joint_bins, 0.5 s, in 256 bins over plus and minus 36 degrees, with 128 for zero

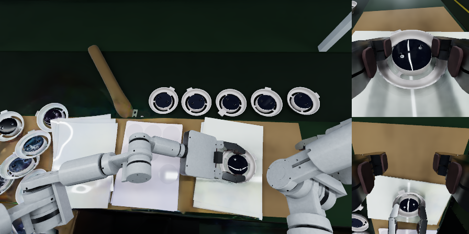R joints 156 -80 -61 -86 140 -144 -148, 371 -611 127, -2 0 -100, -100 0 2, 101. L joints -121 -115 163 -65 -45 45 26, 365 -399 50, -7 -83 -55, -99 10 -4, 87. Camera 280 -169 825, 35 6 -93, 4 -100 -5

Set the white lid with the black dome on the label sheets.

128 128 128 128 128 128 128 255 128 128 128 128 128 128 128 182
